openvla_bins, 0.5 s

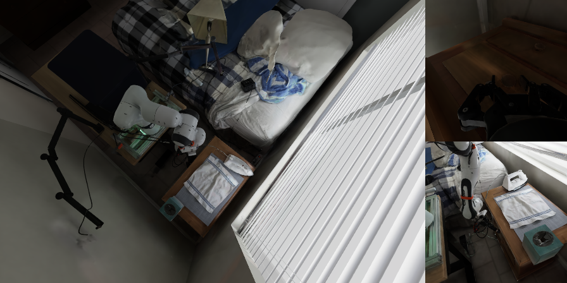R -178 240 1518, 6 91 41, 47 -39 79, 64. Camera 1624, 0 -24 -97

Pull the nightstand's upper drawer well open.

128 128 128 128 128 128 186
